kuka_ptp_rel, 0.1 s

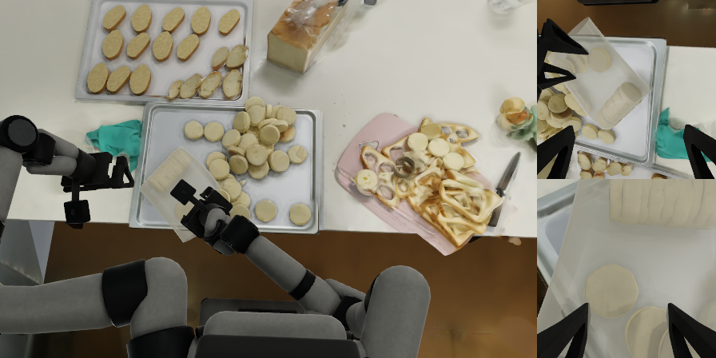R joints 8 4 -58 -112 -13 65 -3, 339 184 46, 42 50 -75, 81 -58 7, 60. L joints 2 92 15 -111 -50 -84 -21, 342 342 202, -1 -32 -95, 2 95 -32, 89. Camera -2 17 1204, 34 -1 -94, 1 -100 1

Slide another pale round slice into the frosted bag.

R: PTP_REL {A1 -3.60, A2 3.16, A3 -0.81, A4 -1.50, A5 0.24, A6 -0.69, A7 -3.05}
R: GRIP(60.6)
